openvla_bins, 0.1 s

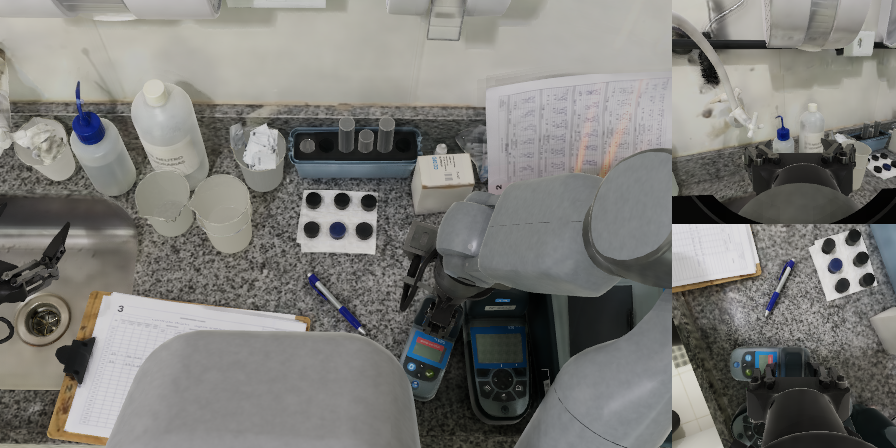R 145 130 1180, -5 39 92, 35 -86 38, 55. L -379 -10 1035, 31 -75 59, 95 28 -14, 89. Camera 1183, 0 -40 -92

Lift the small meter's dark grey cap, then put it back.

128 128 128 128 128 128 111 128 128 128 128 128 128 255
